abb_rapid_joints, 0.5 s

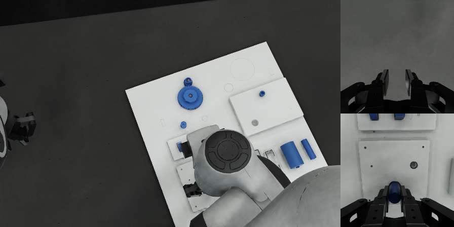R joints 11 -1 18 -168 -1 166 -25, 290 -90 51, -1 -1 -100, 17 -99 1, 15. L joints 14 -10 -9 -148 -2 139 -48, 430 290 181, 0 0 -100, 18 -98 0, 26. Camera 157 26 1007, 31 -6 -95, -18 -98 0
T_ROB_R: MoveAbsJ [10.9,-0.8,17.8,-167.5,-0.6,165.8,-25.0], vmax, fine, tool0;
T_ROB_R: g_MoveTo 15.2;
T_ROB_L: MoveAbsJ [14.3,-9.8,-9.1,-148.3,-2.3,138.5,-48.2], vmax, fine, tool0;
T_ROB_L: g_MoveTo 25.8;

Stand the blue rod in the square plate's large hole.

T_ROB_R: MoveAbsJ [11.4,-2.7,18.1,-168.7,3.3,166.3,-28.5], vmax, fine, tool0;
T_ROB_R: g_MoveTo 32.0;
T_ROB_L: g_MoveTo 26.2;
